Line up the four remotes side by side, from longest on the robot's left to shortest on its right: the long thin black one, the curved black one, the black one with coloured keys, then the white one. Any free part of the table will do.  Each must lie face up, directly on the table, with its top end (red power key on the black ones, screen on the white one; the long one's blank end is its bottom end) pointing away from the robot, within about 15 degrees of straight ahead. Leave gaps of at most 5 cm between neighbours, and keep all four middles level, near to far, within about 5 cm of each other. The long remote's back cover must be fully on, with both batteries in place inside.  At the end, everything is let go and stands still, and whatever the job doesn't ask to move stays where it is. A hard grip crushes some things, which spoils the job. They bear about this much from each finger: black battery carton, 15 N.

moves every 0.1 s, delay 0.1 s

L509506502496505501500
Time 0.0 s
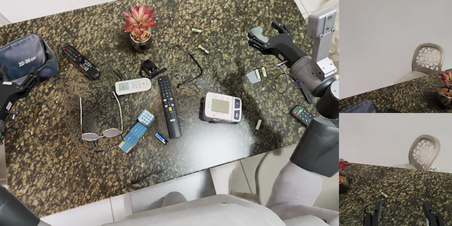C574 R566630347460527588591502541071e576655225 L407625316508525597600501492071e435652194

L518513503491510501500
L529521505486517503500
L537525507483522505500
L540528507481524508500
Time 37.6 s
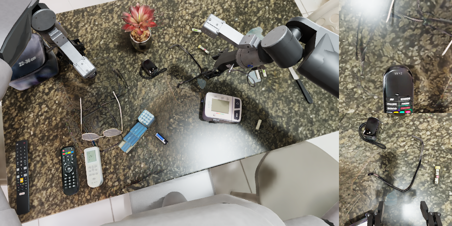C574 R535663336458586529557500582062e622596265 L422672345504599512421511440044e411582260

L508488450505523485490
L498491443505520488490
L491493440506517491490
L484495440506513496490
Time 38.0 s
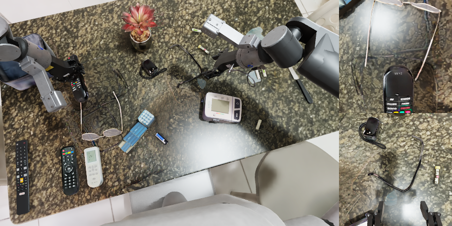C574 R535663336458586529557500582062e622596265 L423669327522596516411527464044e395579243

L481496440505510498490
L479496441504508501490e476510434
L476498441503505504490e483511433
L477499441502503506490
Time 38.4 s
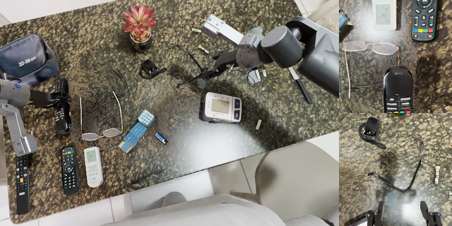C574 R535663336458586529557500582062e622596265 L413667300523595519406527480044e384581213

L477500439501502507490
L479500440501501508490
L480502440500500509490
L482505440499499510490
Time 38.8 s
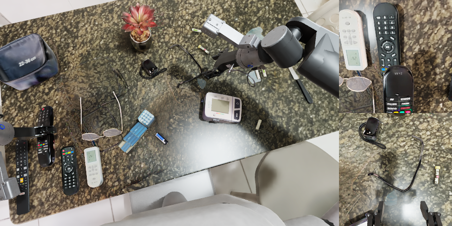C574 R535663336458586529557500582062e622596265 L405668275511598518403515482044e385584188

L482508440499499511490
L487518449498499509490
L492526458498498506490e512489471
L499531477e503485493
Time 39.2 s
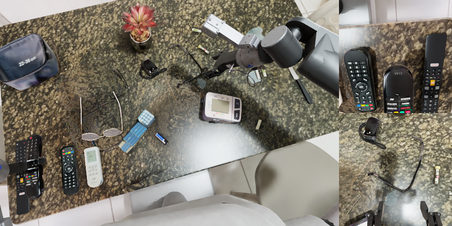C574 R535663336458586529557500582062e622596265 L399673258498598517402502480044e390586172

L501534487
L502527495
L502520496
L501510499
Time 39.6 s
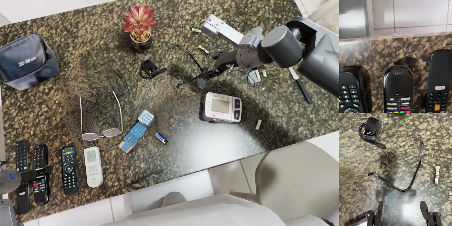C574 R535663336458586529557500582062e622596265 L398684253497599517402500479044e390583172

L501504499
hold
hold
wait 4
L500500499500500500515
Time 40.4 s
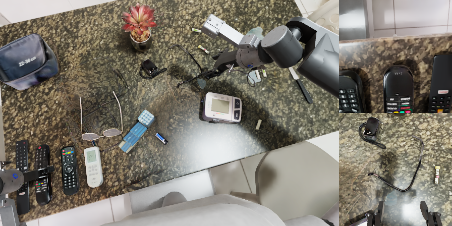C574 R535663336458586529557500582062e622596265 L399685253497599516402500479044e389583173

L500500499500500500515
L500500500500500500513
hold
hold
